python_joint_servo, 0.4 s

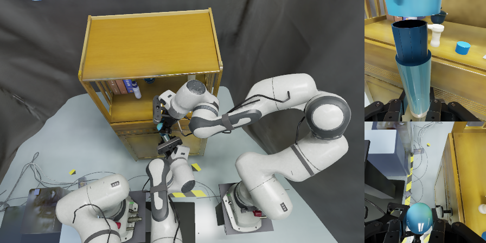R joints -67 44 105 -149 -43 148 -19, 325 65 134, 2 46 -89, 100 -3 1, 39. L joints 21 -75 -121 -160 -33 166 -95, 331 56 -7, 87 27 -43, 34 -94 10, 34. Camera -138 -15 1081, 46 -2 -89, -8 -100 -2
right.servo_j([-1.166, 0.761, 1.824, -2.608, -0.747, 2.591, -0.332])
right.gripper.move(0.039)
left.servo_j([0.370, -1.305, -2.110, -2.793, -0.568, 2.895, -1.665])
left.gripper.move(0.034)

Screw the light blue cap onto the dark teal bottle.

right.servo_j([-1.126, 0.736, 1.776, -2.604, -0.748, 2.632, -0.332])
right.gripper.move(0.000)
left.gripper.move(0.000)
